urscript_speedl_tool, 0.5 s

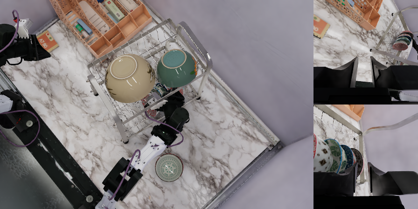R 56 1423 427, -20 22 95, 57 -76 30, 26. L -457 1351 563, 60 65 46, 80 -54 -28, 35. Camera 1592, 0 97 25, 100 0 0

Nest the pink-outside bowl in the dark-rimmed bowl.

speedl(in_tool([0.000, -0.003, 0.002, 0.01, -0.01, 0.01]), a=5) # right
rq_move(175) # right
speedl(in_tool([0.000, 0.000, 0.000, 0.00, 0.00, 0.00]), a=5) # left
rq_move(148) # left
